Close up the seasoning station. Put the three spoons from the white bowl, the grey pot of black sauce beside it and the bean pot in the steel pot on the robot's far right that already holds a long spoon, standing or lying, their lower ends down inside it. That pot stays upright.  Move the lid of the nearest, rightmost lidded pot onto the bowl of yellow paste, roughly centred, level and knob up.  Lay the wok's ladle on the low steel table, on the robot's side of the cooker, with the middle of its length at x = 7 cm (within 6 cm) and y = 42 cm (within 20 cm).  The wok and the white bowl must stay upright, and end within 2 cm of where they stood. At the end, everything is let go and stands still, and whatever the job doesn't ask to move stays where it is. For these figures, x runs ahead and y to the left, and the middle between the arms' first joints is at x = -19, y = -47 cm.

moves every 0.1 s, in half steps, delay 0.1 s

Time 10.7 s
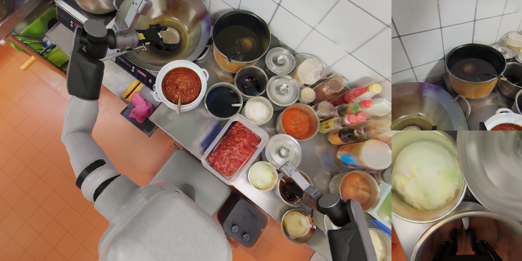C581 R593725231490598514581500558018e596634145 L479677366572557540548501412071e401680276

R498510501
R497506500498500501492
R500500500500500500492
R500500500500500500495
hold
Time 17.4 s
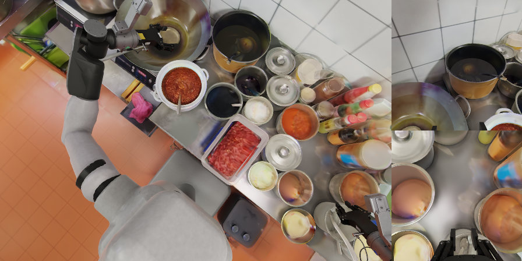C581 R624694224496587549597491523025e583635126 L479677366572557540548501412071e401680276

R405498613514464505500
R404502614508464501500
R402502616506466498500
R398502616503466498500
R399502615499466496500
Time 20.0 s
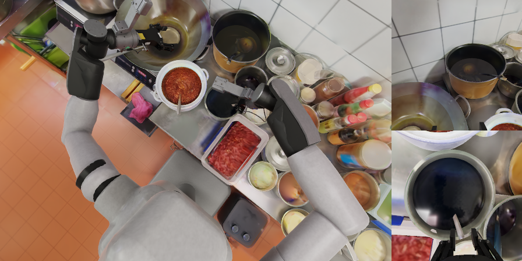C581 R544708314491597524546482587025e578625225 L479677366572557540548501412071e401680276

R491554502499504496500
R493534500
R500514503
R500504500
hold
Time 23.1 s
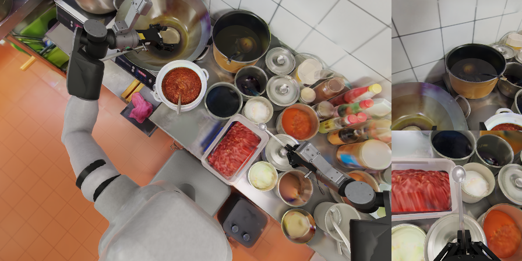C581 R584691265465576555570483569003e597633150 L479677366572557540548501412071e401680276

R601508392502514493497
R603504388501514489497
R603500388499514483497
R600498388498514481497
R597494387497512477497
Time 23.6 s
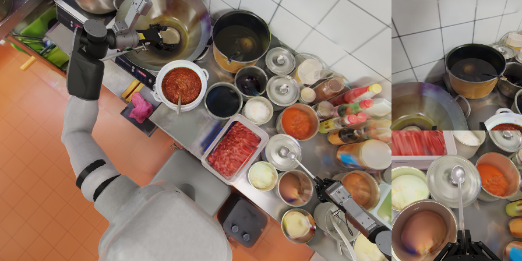C581 R609693237478579558574475562003e586634129 L479677366572557540548501412071e401680276

R597492387496512475497
R593492388496510475497
R591492389493508475497
R585492391490508475497
R583492395490506475497
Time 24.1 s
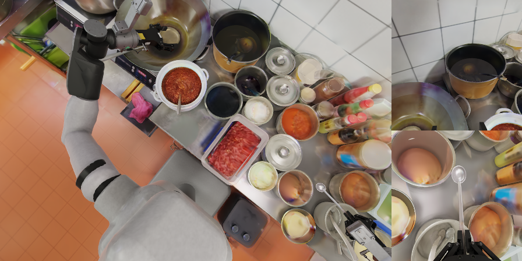C581 R633692208501585553571462559003e575635117 L479677366572557540548501412071e401680276

R576494399489502476497
R571494402488502474497e479486483
R552492427490500480497e484482489
R534500443490500487497
R516500472495500494497
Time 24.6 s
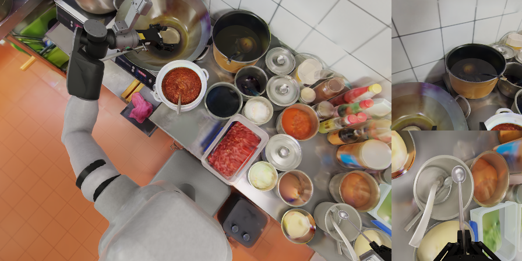C581 R650691186519587545562454563003e570634113 L479677366572557540548501412071e401680276

R505498491
hold
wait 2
R502506503493498498497
R505510509485496494497
R504522522475494491497
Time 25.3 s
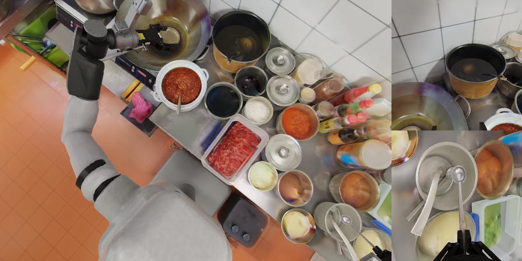C581 R652692183522589541561455566003e571633113 L479677366572557540548501412071e401680276

R505530529469490486497
R500538536469488486497
R496540538470490488497
R494532528480492493497
R490524520489494499497
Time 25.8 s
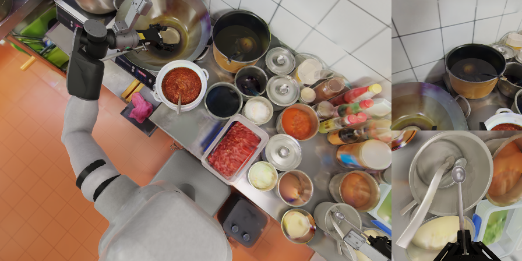C581 R654700189531593519551467579003e577633119 L479677366572557540548501412071e401680276

R496512505494498499514
R496506505497498500513
R498502501500500500510
hold
hold
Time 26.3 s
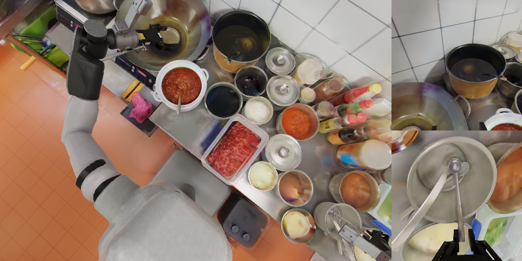C581 R653702191532594516550469581015e579633121 L479677366572557540548501412071e401680276

hold
hold
R496484501505502504500
R493466500512504509500
R491444515525510513500
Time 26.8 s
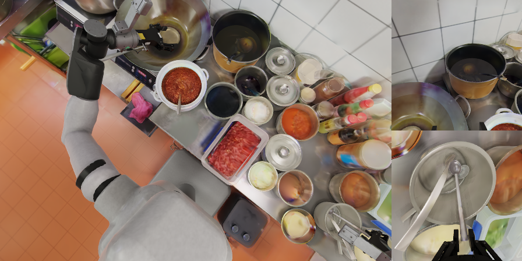C581 R651700191529594518551469580015e579633120 L479677366572557540548501412071e401680276

R485436527536514518500
R478460547539516518508
R474488561539516515508
R451508578534514522509
R437514586530512525505
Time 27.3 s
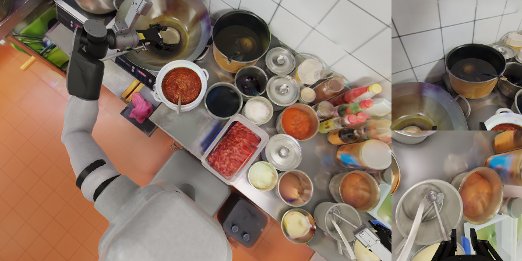C581 R645692203518587545567456560023e576633118 L479677366572557540548501412071e401680276

R424510594522508529500
R414508594516506533500
R407502599512502536500
R403500597510502535500
R396500595510502535500
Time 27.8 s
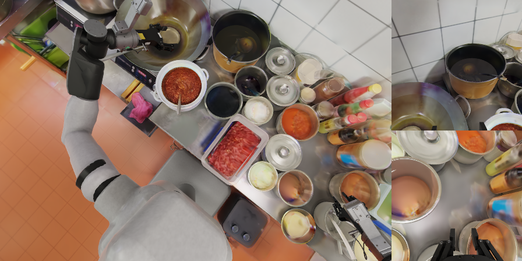C581 R622694230495580560584472545026e581634123 L479677366572557540548501412071e401680276

R391504591510502535500
R386508588508502534500
R381508584508504534500
R377510582508504534500
R376512578507502535500
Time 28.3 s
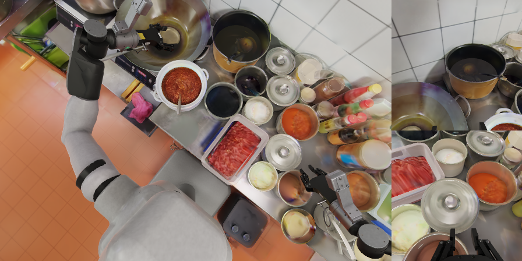C581 R596694251476569568592493539026e587634130 L479677366572557540548501412071e401680276

R372512576507502535500
R372512576508504534500
R367512572504506535500
R367514567502508536500
R365508564498510537500
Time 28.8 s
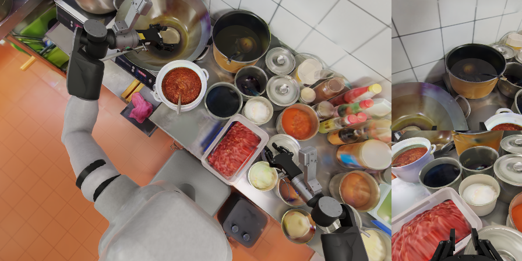C581 R566695271462554575592520532026e595637144 L479677366572557540548501412071e401680276

R363510558493512540500
R365502551491512540500
R370500544485514539500
R378494538484516538500
R383494532484516538500
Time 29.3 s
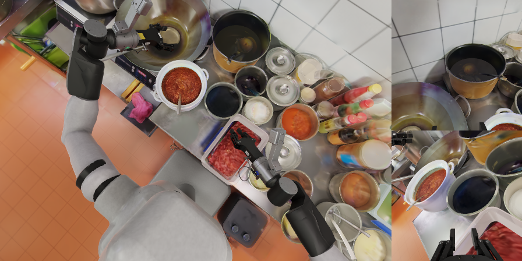C581 R535697285456546577583554514026e599645164 L479677366572557540548501412071e401680276

R391494526481516537500
R397492524478516537500
R402488520480516536500
R403488519478516534500
R405488515476514534500
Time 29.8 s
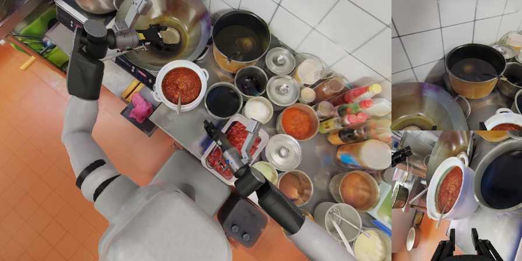C581 R510696291455547576561579487026e596656183 L479677366572557540548501412071e401680276

R408486515476516534500e452572559
R431488512481514527500e452572539
R444492506485508524500
R474496505494504512500
R491496505e490516503
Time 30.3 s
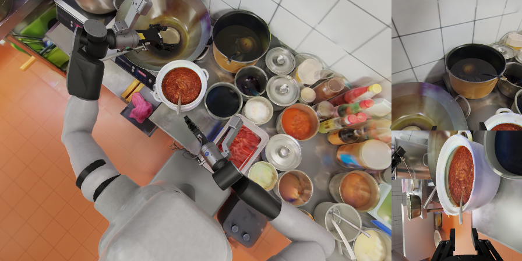C581 R493694293452549573539586467026e588669195 L479677366572557540548501412071e401680276

R501498504e494510499
hold
R502498503
R502498503
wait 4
R493506508499504508500
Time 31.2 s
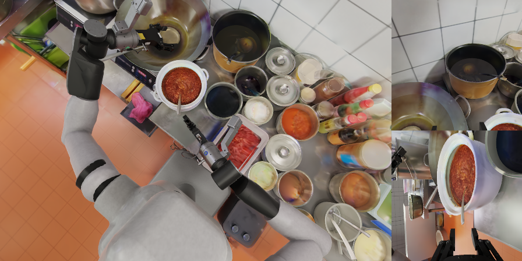C581 R493694294452549573538587467026e586671195 L479677366572557540548501412071e401680276

R487514513499508516500
R477526520498512527500e459566479
R472534526498514534500e442582471
R469534532496512531500
R468530534497508522500
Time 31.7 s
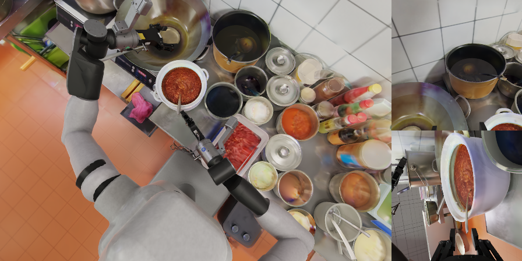C581 R489698300450539577517592465026e579681192 L479677366572557540548501412071e401680276

R476516528500506513491e454540503
R487512515496502505491e461534495
R492506506498500504494
hold
hold
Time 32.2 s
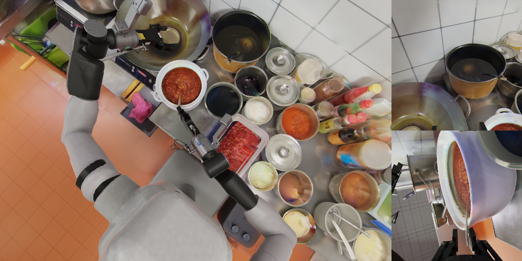C581 R485701305449535579508593464018e571689192 L479677366572557540548501412071e401680276

hold
hold
R499502498500500500494
R500504497500500500494
R500502497500500500484
R502502499500500500487e484514489
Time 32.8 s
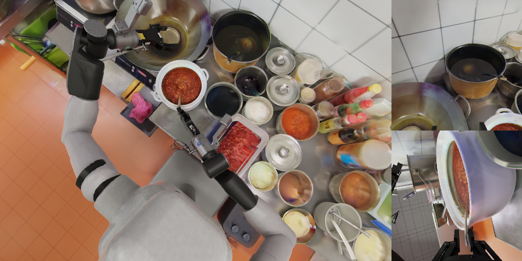C581 R485701305449535579508593464009e570689192 L479677366572557540548501412071e401680276

R499502498500500500495e484514489
hold
hold
hold
hold
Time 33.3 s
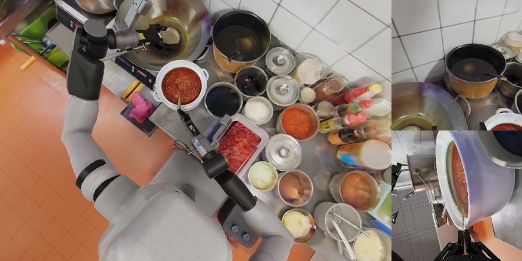C581 R485701304449535579508593464002e569691191 L479677366572557540548501412071e401680276

hold
hold
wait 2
R501484502
R503468500
R510440500508498494499
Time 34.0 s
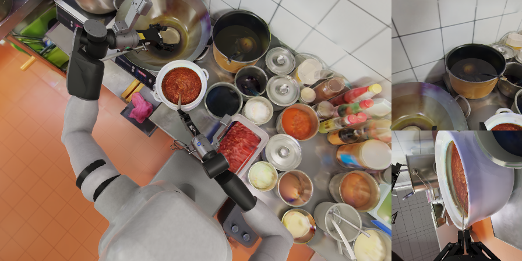C581 R485699304449535579508593464002e570690190 L479677366572557540548501412071e401680276

R518424497514496489499
R538438491525492480499e532482483
R552458485532488473499e542476463
R567486479527488469499
R573496474527488466499
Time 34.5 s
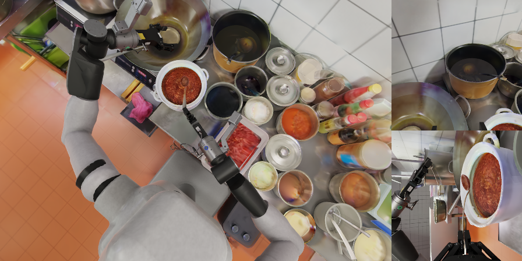C581 R492687302448528580525595483002e576685187 L479677366572557540548501412071e401680276

R582504472526488465499
R583510467524488462499
R588512463522490460499
R586512461521488461499
R589516459518490461499
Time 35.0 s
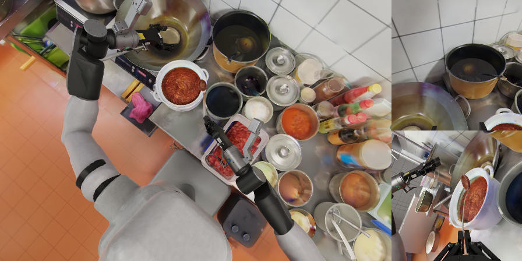C581 R512687293447526581556583510002e589673171 L479677366572557540548501412071e401680276

R594516458519490460499
R599514452517490459499
R608516447514492459499
R616512441511492456499
R622510436509492455499
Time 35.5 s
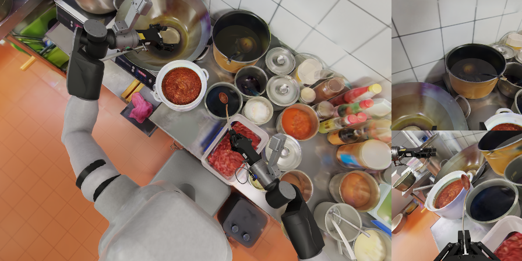C581 R535691281449532580579554529002e594657153 L479677366572557540548501412071e401680276

R628506434507494457499
R632506432505496458499
R632502429504498459499
R632502426501500459499
R631500424499500460499
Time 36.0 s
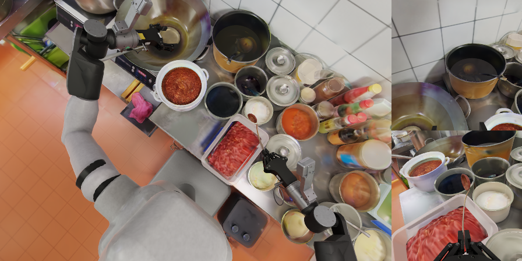C581 R568693261459547578591516538002e589638133 L479677366572557540548501412071e401680276

R629498421498498461499
R625496416498500461499
R623496413498500464499
R615496407496498465499
R611494405496500468499
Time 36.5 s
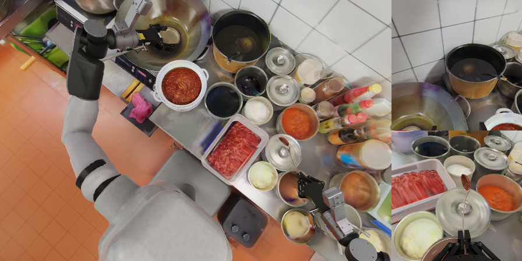C581 R595693242473559576590489541002e581627123 L479677366572557540548501412071e401680276

R602494399494500469499e463480468
R598498397494498469499e465488471
R593490401498498471499
R589492399495498474499
R582494397495498476499
